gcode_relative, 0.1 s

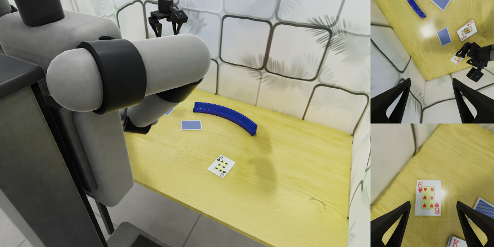R 430 260 61, 52 32 -79, 54 -84 2, 79. L 556 140 304, 1 0 -100, -91 42 -1, 75. Camera -262 -383 644, 68 37 -63, 48 -88 0

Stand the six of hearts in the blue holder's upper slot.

T1 G91 G1 X-0.5 Y0.2 Z-8.4 A0.2 B-0.2 C0.1 S80.5
T2 G91 G1 X0.0 Y0.0 Z0.0 A0.0 B0.0 C0.0 S76.2
